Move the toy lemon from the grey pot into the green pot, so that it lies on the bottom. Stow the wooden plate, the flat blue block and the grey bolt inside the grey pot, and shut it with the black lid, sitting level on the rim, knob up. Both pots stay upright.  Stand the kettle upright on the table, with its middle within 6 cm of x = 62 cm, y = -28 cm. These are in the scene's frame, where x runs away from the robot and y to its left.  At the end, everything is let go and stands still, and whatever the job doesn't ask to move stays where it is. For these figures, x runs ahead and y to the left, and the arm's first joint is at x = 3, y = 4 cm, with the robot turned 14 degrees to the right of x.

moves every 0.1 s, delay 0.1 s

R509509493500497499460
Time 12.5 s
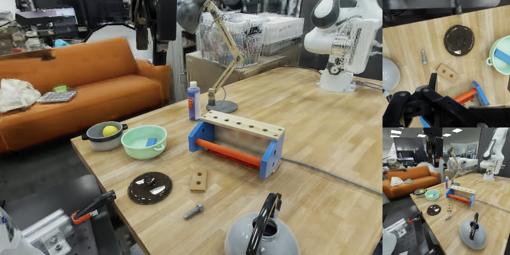C529 R482524359483598507454486588088e397435286

R519519485500494498460
R528527478500491497461
R524525481500493497471
R525526479500492497481
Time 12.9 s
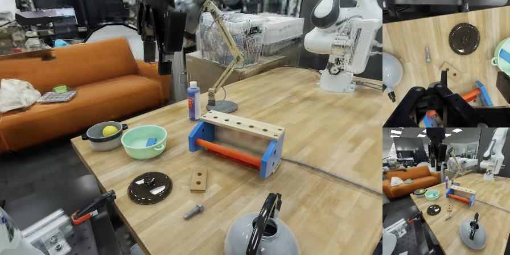C529 R486528356484599506450486585061e399435286

R527527478500491496491
R530530475501490495500
R523524480501492496500
R524525479500492496500
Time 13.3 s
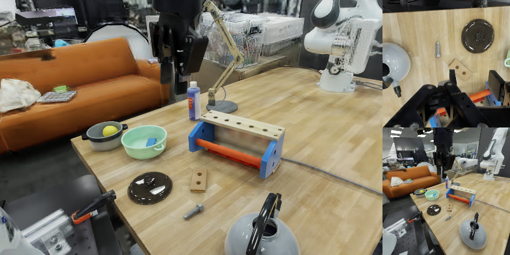C529 R493535350486599506443487581046e403433288

R526526478500491496500
R530530475500489495500
R524524479500492497500
R524525478500492497500
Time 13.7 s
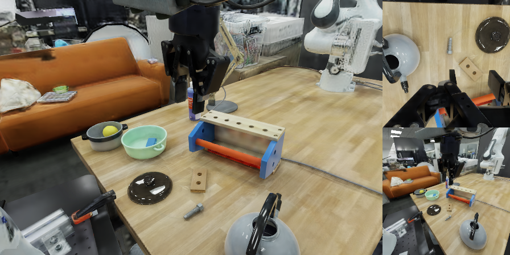C529 R500542344489599505437489577046e408432291

R527526478500491496500
R531529475500489495500
R523524480499491496500
R524525479499491497500
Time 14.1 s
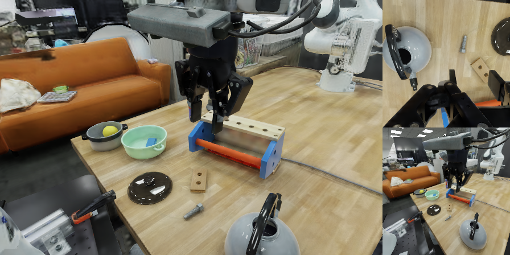C529 R507550338491600504431491571046e414431293

R526526478499491496500
R531529475499489495500
R525523479499492496500
R525524478499491497500
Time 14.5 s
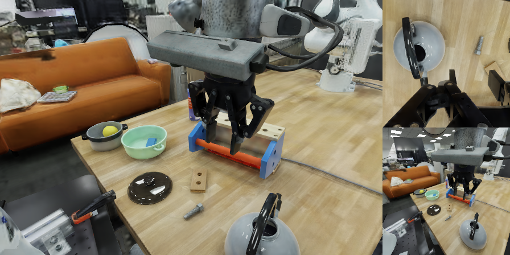C529 R514557333494600503425493566046e421431296

R528525478499490497500
R531526476499490496500
R528521479499492497500
R526519481499493497500
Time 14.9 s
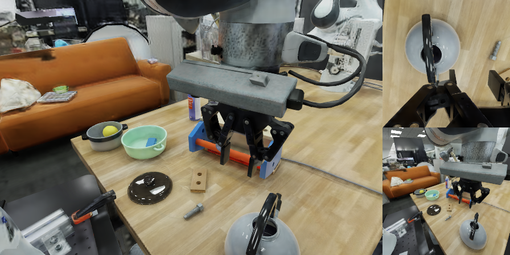C529 R519564327496600502420495559046e428431299

R524516485499493497500
R522514487499493497500
R519512488499494497500
R517510489500495498500
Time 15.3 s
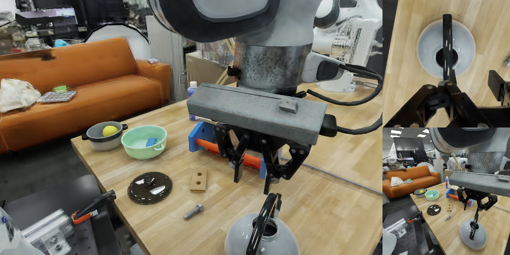C529 R525569323497600500416497555046e434432302

R515508491500496498500
R514507492500497498500
R513506493501497498500
R513506493501497498500
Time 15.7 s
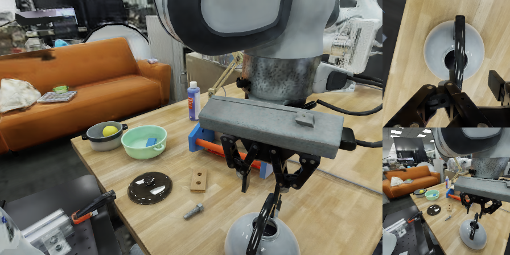C529 R527572321498600499414499552046e438433304

R512506493501497498500
R511504495
R509502497
R507500498
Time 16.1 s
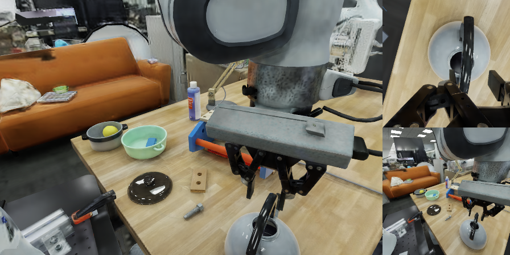C529 R529574319499600499413499550046e440433305

R506499499
R506499499
R505499498
R503500498
